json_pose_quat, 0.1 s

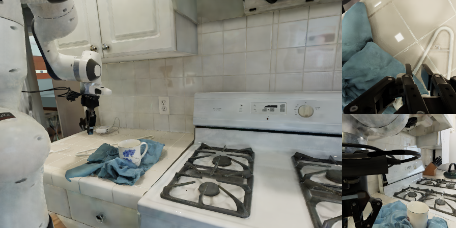R 347 397 128, -14 5 -99, 30 95 0, 16. Camera -29 -453 377, 72 66 -22, 67 -74 -6
{"arm": {"position": [0.347, 0.397, 0.128], "rotation": [0.074, -0.150, -0.986, -0.012], "gripper": 0.016}}

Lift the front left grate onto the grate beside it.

{"arm": {"position": [0.343, 0.343, 0.139], "rotation": [0.047, -0.108, -0.993, -0.007]}}
